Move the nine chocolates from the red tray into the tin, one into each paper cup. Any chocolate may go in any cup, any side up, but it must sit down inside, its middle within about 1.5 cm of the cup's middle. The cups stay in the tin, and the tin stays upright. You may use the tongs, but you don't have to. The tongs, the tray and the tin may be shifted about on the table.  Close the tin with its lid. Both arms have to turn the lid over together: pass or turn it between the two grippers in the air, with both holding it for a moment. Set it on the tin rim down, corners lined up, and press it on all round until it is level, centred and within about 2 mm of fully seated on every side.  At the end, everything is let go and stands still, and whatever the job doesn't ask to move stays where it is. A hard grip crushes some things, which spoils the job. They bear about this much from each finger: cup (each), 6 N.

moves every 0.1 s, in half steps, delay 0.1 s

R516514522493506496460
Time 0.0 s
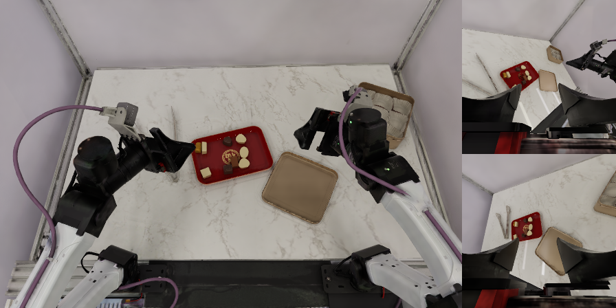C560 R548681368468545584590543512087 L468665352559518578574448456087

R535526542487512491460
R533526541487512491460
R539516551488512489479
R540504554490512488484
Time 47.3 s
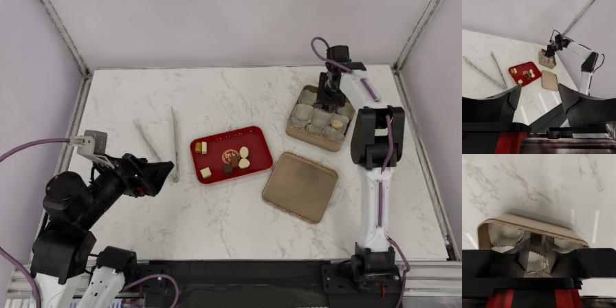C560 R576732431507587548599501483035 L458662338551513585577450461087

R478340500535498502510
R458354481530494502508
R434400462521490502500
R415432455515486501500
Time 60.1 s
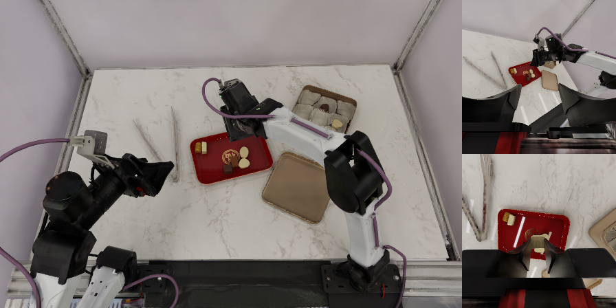C560 R501715391474578556593504538027 L458662338551513585577450461087

R562448545508500502490
R560442550510498503490
R565438558510498503490
R549438549511496505490
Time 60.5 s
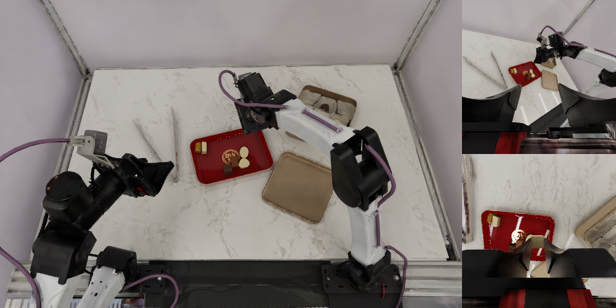C560 R512714398476580555593502537027 L458662338551513585577450461087

R555444555510498503490
R557454551508498502490
R563456557507498499490
R550466548506498501490
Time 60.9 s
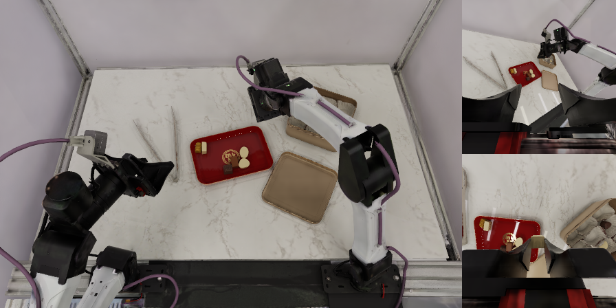C560 R521709405476579557593501536027 L458662338551513585577450461087

R557480551503498499490
R560486550501498498490
R567484559
R554480548503498499490
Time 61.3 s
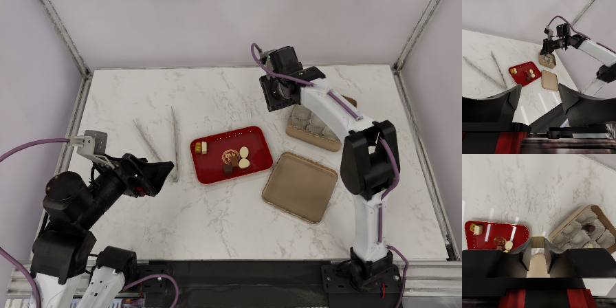C560 R530709413478579557593500536027 L458662338551513585577450461087

R559486548
R559494548506498501490
R561502556506498501490
R548500547506498501490
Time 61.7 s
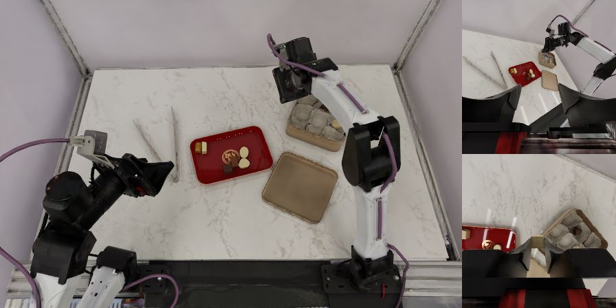C560 R540710419480580556594499535027 L458662338551513585577450461087

R554498557510498503490
R556498558512498504490
R560496564513498505490
R545492557513498505490
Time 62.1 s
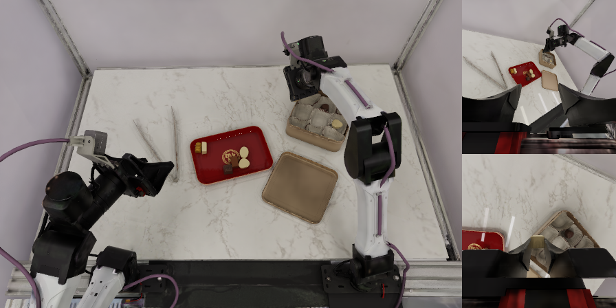C560 R549715425481581555594499534027 L458662338551513585577450461087

R543490557513498505490
R534484553515498505490
R529480553516498504490
R526482547513498505490
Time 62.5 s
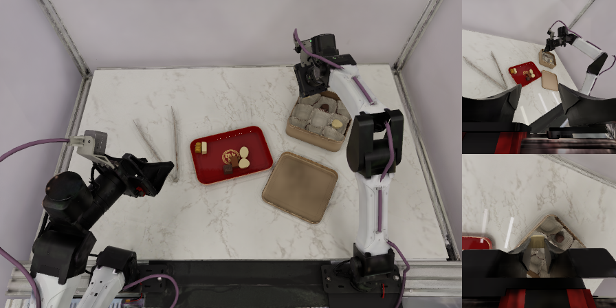C560 R556718431481581556594499534027 L458662338551513585577450461087

R524480541513498505490
R523480539513498505490
R520480531512498504490
R518478531512498504490
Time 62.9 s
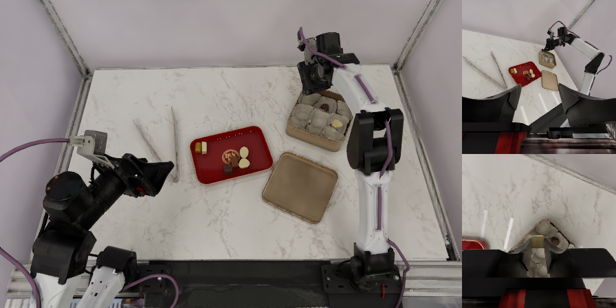C560 R559719434480580557594499534027 L458662338551513585577450461087

R515478532512500504490
R516478531512500504490
R518480527510500503490
R515480523510500503490
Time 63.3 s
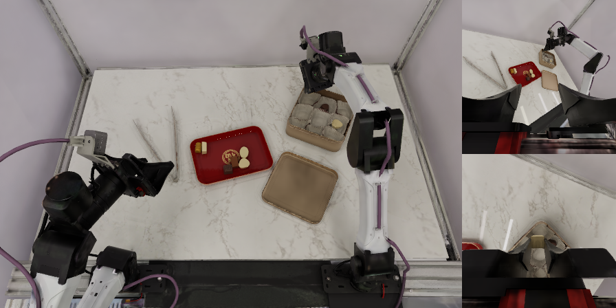C560 R560720436480579558594499534027 L458662338551513585577450461087

R512478520510500503490
R508478515510500503490
R506476514510500503490
R506476514510500503490
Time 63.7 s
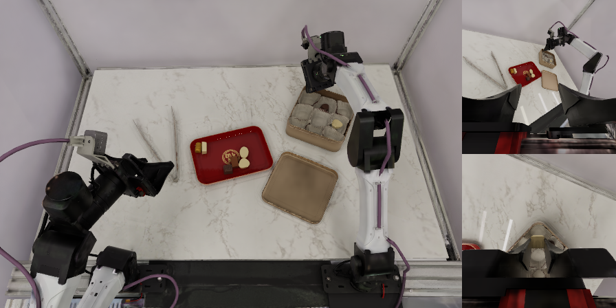C560 R561720437480579558594499534027 L458662338551513585577450461087

R506476514510500503490
R504478513510500503490
R504478513508500502490
R500480509506500501490
R497484505
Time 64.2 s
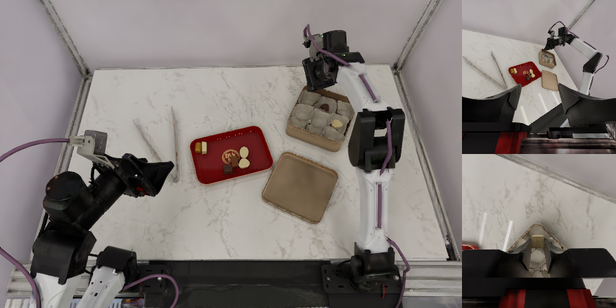C560 R562719438480578559594499534027 L458662338551513585577450461087

R497484505
R498484504
R498484504
R498488504
R497490501
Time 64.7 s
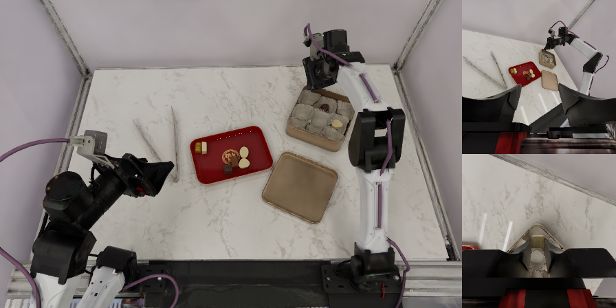C560 R562718439479577561594499534027 L458662338551513585577450461087

R498494499
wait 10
R499522497496500500490
R497544496491500500490
R496570494485500499490
R497594492480500499490
R498612490476500499490
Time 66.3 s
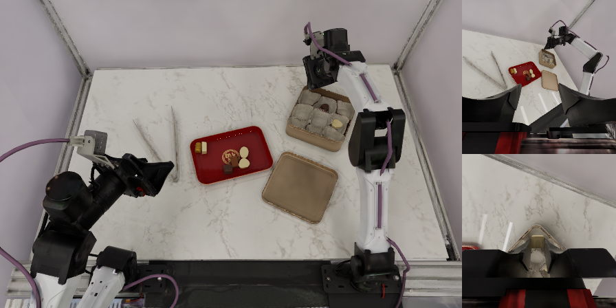C560 R562718439479577561594498534027 L458662338551513585577450461087

R498626486474500498490
R499612484476500499490
R499590484480500499490
R499568488487500500490
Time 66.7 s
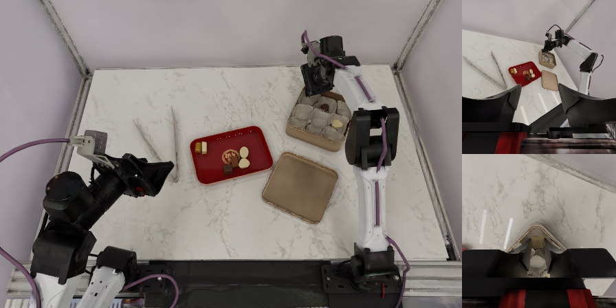C560 R562728438480581555594500534027 L458662338551513585577450461087

R498558490489500499490
R498556490489500499514
R498556490489500499506
R498556490489500499500
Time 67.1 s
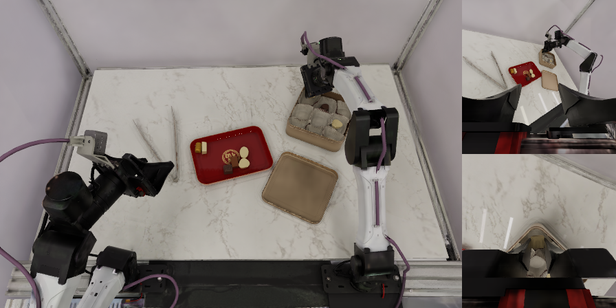C560 R562728438480581555594500534036 L458662338551513585577450461087

R498556490489500499500
R498554490489500499500
R500546491491500500500
R499528493494500499500
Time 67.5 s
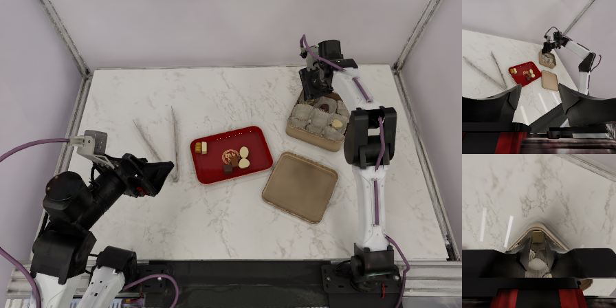C560 R562734437480583551594501534032 L458662338551513585577450461087

R499478502504500502500
R500436509513500502500
R499392511521500502500
R500348513529500504500
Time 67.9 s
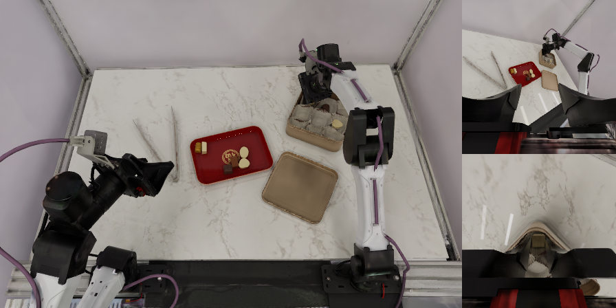C560 R562736437480584550594502534032 L458662338551513585577450461087

R500352513529500504510
R490328506534502504510
R479328492531506505508
R460368468521510504500
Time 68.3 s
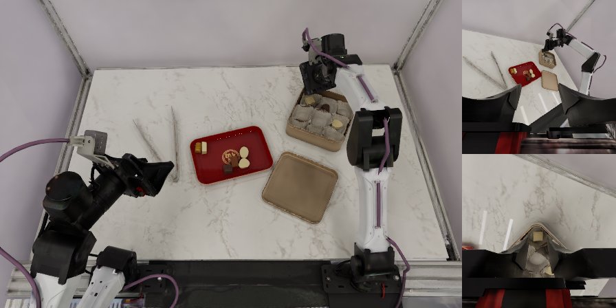C560 R562720437480578559594499534042 L458662338551513585577450461087

R437402452512514504500
R423434441503518504500
R417454438498520504500
R426460438496524503500
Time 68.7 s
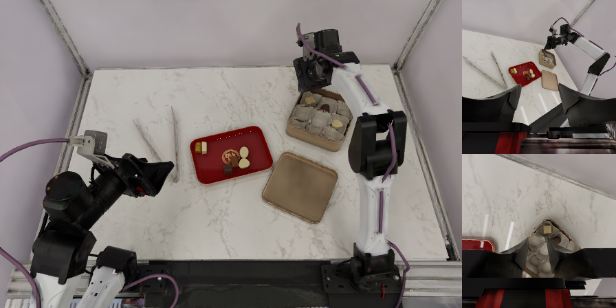C560 R551713430481578560595499531042 L458662338551513585577450461087

R436460436496526503500
R440458432494528504500
R442458428494528504500
R441460427494528504500
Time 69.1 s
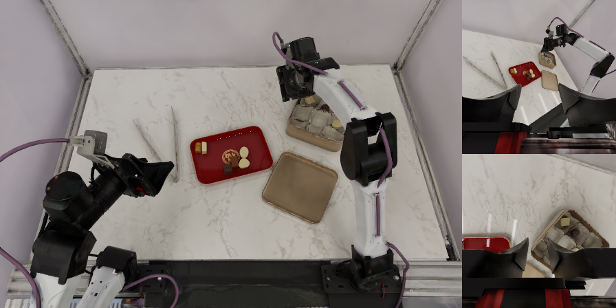C560 R540713421486581557597501523042 L458662338551513585577450461087

R442472424492528503500
R444482425491528500500
R446490425491528500500
R449498427491528500500
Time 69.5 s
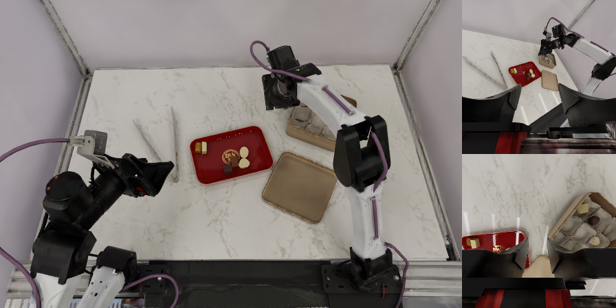C560 R529715412490584553599502515042 L458662338551513585577450461087

R451504428491530500500
R455508430491530500500
R453510434491530500500
R453518434491528500500
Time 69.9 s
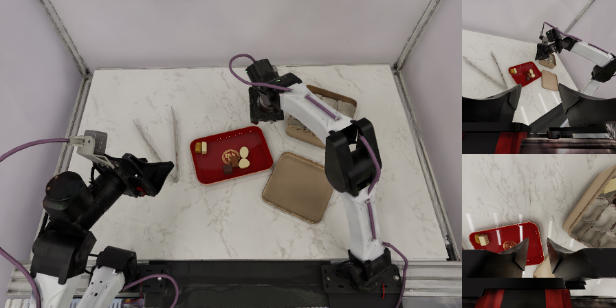C560 R519719402494587549600504506042 L458662338551513585577450461087

R457524435489528499500
R475522452491522495500
R483528458491520495500
R489530463492518494500
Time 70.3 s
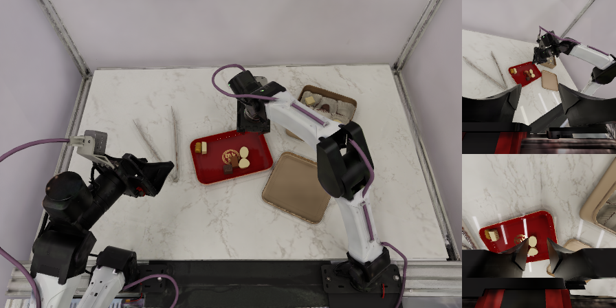C560 R510722395495589546600506498042 L458662338551513585577450461087

R489530463494516495500
R488528462495514493500
R491522469495510493500
R494518477497510492500
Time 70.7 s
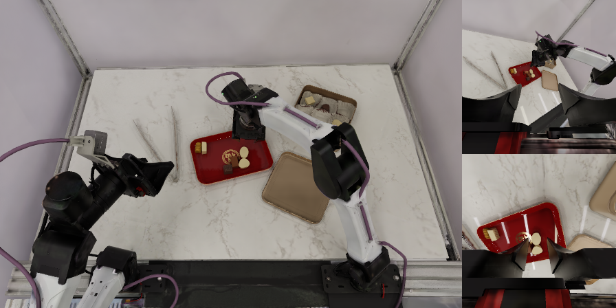C560 R507726391497590544600506494042 L458662338551513585577450461087

R500516482497510492500
R502514483499508493500
R500514482499508493500
R500514482499506493500
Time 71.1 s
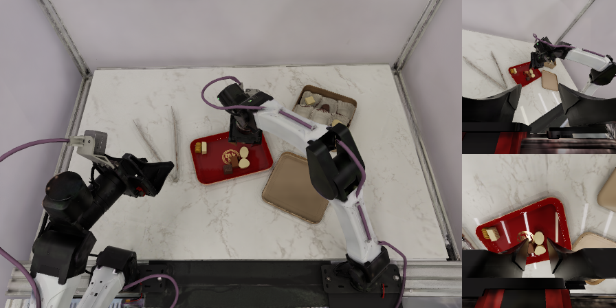C560 R506728389498590543599506492042 L458662338551513585577450461087

R497514483499506493500
R498512486501506494500
R503510490501506494500
R506506492501506494500
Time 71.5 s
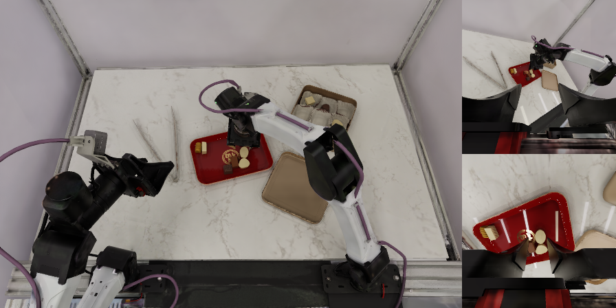C560 R505730388499591542599505491042 L458662338551513585577450461087

R506502496503504495500
R506500496503504495500
R506500496503504495500
R504498497503504495500
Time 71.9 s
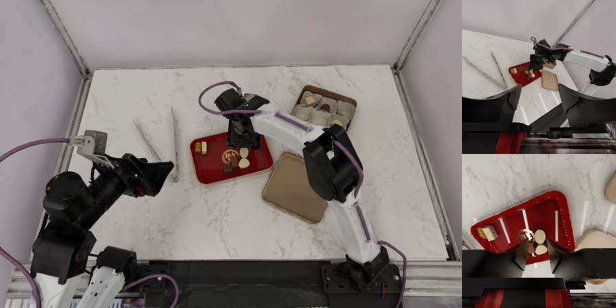C560 R505730388500591542599505490042 L458662338551513585577450461087

R504498497
R504498497
R504498497
R504500497
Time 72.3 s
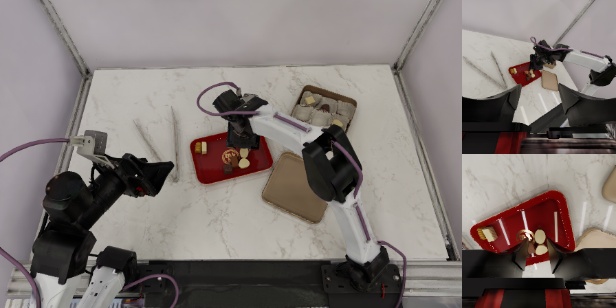C560 R505730388502590544599503489042 L458662338551513585577450461087

R504500497
R504500497
hold
hold
